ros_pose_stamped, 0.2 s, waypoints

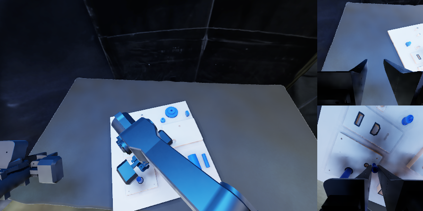R 285 46 54, 3 3 -100, 71 -70 0, 9. L 259 339 154, 67 2 -75, 4 -100 0, 31. Camera 173 -18 561, 57 7 -82, 6 -100 -4
right_pose: {position: {x: 0.2846, y: 0.0460, z: 0.0537}, orientation: {x: -0.922, y: -0.387, z: -0.019, w: 0.006}}
right_gripper: {position: 0.0091}
left_pose: {position: {x: 0.2594, y: 0.3385, z: 0.1544}, orientation: {x: -0.934, y: -0.019, z: -0.357, w: 0.005}}
left_gripper: {position: 0.0314}

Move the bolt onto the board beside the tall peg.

right_pose: {position: {x: 0.2641, y: 0.0534, z: 0.0501}, orientation: {x: -0.911, y: -0.411, z: -0.013, w: 0.004}}
right_gripper: {position: 0.0000}
left_pose: {position: {x: 0.2594, y: 0.3386, z: 0.1545}, orientation: {x: -0.934, y: -0.019, z: -0.357, w: 0.006}}
left_gripper: {position: 0.0317}
